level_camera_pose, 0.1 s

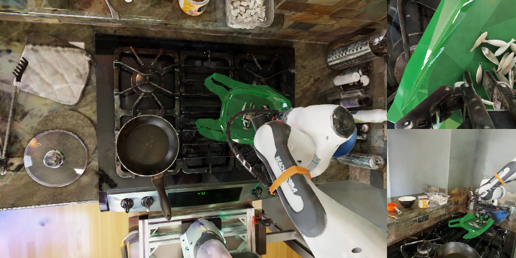R 397 698 9, 0 100 0, -40 0 92, 22. Camera 770, 21 98 -1, 98 -21 0
R599674252500600500460500592022

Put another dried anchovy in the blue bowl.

hold
